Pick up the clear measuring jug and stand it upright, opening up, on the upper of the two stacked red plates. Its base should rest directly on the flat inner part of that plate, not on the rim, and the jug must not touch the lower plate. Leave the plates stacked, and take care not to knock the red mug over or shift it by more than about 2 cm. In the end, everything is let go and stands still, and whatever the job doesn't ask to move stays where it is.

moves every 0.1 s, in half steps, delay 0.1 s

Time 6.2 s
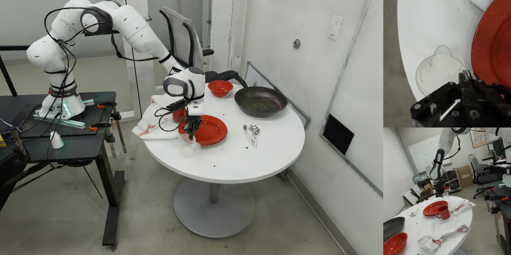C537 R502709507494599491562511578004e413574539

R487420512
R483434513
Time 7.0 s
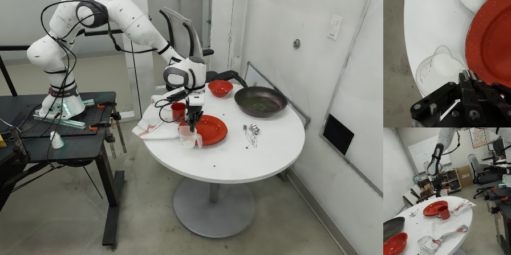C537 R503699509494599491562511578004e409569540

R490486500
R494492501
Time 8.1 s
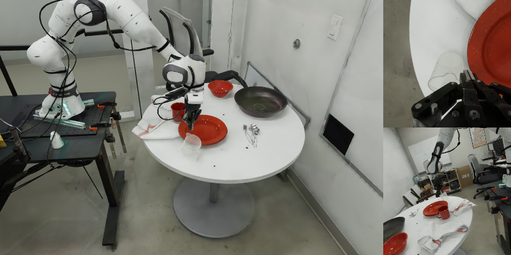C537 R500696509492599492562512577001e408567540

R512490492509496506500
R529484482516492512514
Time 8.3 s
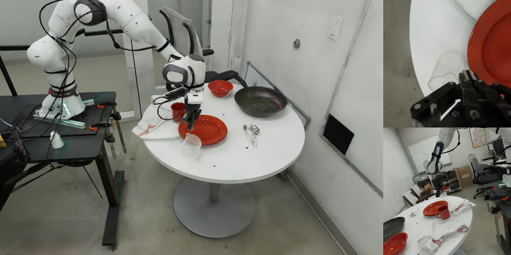C537 R500696509491599492562512577008e408567540

R549482472522488513505
R565494467528486514517
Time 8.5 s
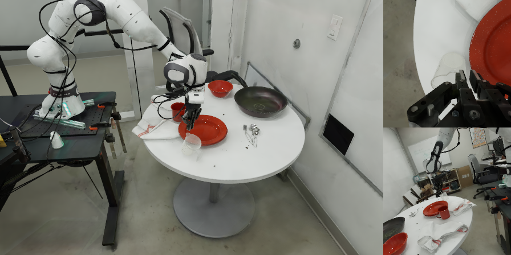C537 R500694508488599494561513578016e408567539

R571512466530486515513
R563530475528488512523
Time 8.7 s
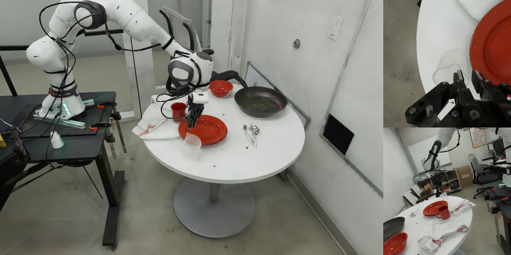C537 R502691505484599498558511581025e410571537

R555540483526488510514
R544538493519490506513
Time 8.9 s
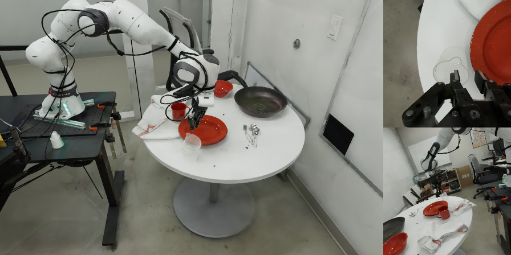C537 R504691503479598503556509583035e413577534

R537530500514494501500
R530522503511496498500
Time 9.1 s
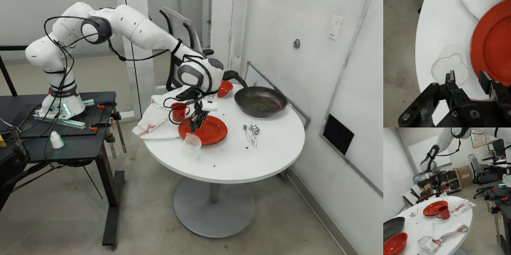C537 R506693502477597506554508584044e415582532

R523516505509498498500
R520512504509498498500
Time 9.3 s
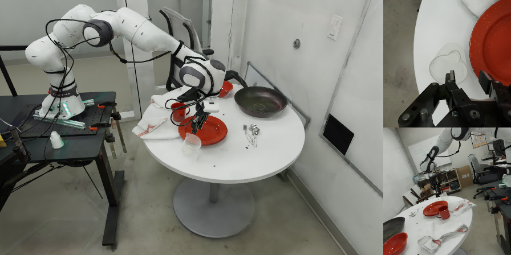C537 R507694502477597506553508584044e415584532

R516512501509498498500
R516510500507498497500
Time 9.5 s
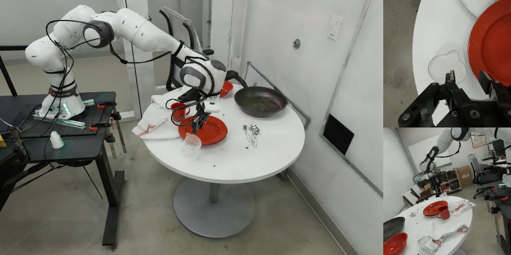C537 R508694503477597507553507585044e416585531

R513506497
R511502498
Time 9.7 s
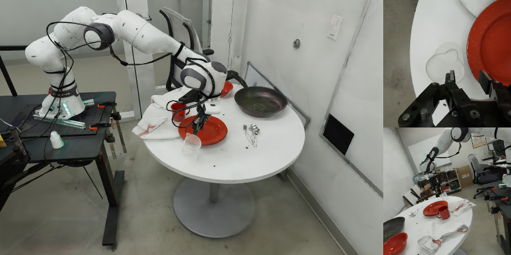C537 R509695503477597509552505585044e416587531

R506498499
R502496502
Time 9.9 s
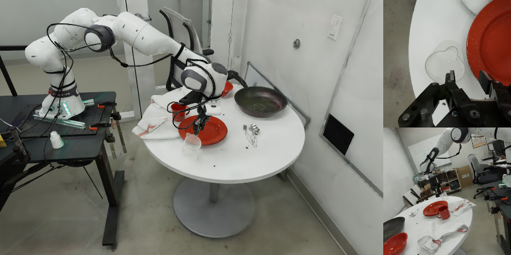C537 R509696502478597509552504585044e416588530

R500496502
R498496502
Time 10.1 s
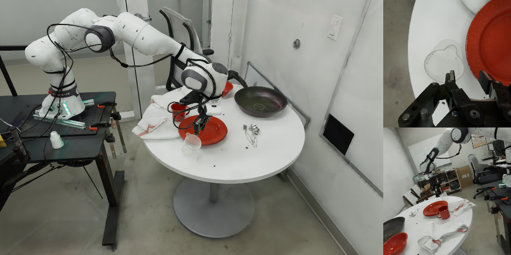C537 R510695503478597510552504585044e417589530

R496498501
R496498501
R496498501
R496498501
R496498501
R496498501
R496498501
R494512501
R491524502502502502500
R487548503
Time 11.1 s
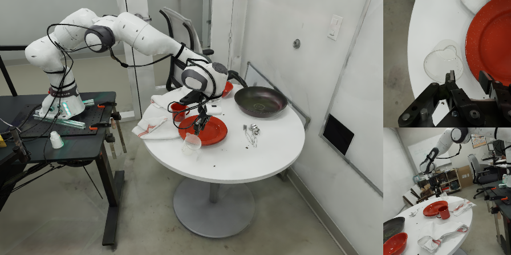C537 R510696503478597510552504585044e417589530

R485568503
R489574504
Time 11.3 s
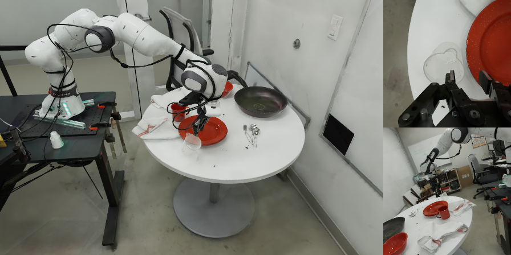C537 R508698503476597510552504585044e417589530

R496574501
R502558498499502494500
